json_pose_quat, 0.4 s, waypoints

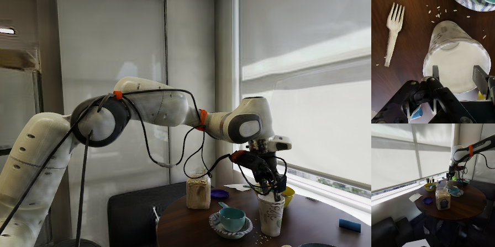R 735 -54 131, 23 -1 -97, 8 100 0, 50. Camera 168 -555 424, 43 90 -6, 90 -43 -1
{"arm": {"position": [0.735, -0.054, 0.131], "rotation": [0.118, 0.038, 0.992, -0.002], "gripper": 0.050}}

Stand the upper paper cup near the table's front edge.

{"arm": {"position": [0.735, -0.053, 0.106], "rotation": [0.131, 0.038, 0.991, -0.003], "gripper": 0.051}}
